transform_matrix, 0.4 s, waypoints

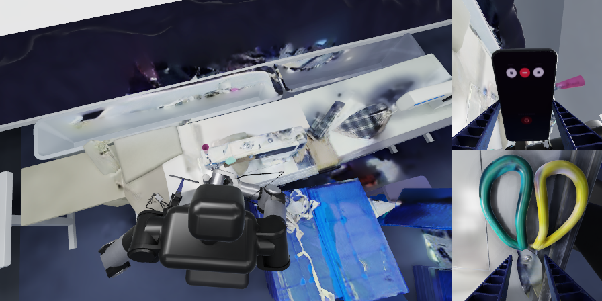R 225 24 21, 2 2 -100, -89 -45 -2, 46. L 252 197 167, 98 -17 10, -14 -23 96, 74. Camera 38 -43 1338, 33 1 -95, 7 -100 1
right matrix: 0.451 -0.892 0.017 0.225 -0.893 -0.451 0.016 0.024 -0.006 -0.023 -1.000 0.021; gripper: 0.046
left matrix: 0.139 -0.136 0.981 0.252 0.958 -0.232 -0.168 0.197 0.251 0.963 0.098 0.167; gripper: 0.074

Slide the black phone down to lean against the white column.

right matrix: 0.210 -0.976 0.054 0.215 -0.973 -0.203 0.113 0.053 -0.100 -0.077 -0.992 0.141
left gripper: 0.055
